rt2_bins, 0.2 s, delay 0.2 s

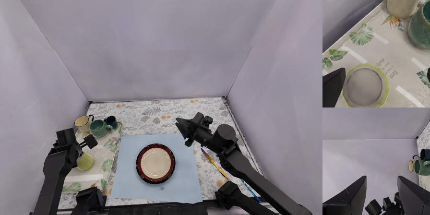R 247 -87 329, 64 77 0, 1 0 -100, 32. L 218 414 167, 50 42 -76, 63 -78 -2, 86. Camera -71 -13 797, 66 -1 -75, -3 -100 -2

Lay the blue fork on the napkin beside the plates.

0 128 128 128 128 128 128 160 162 115 128 123 140 104 0
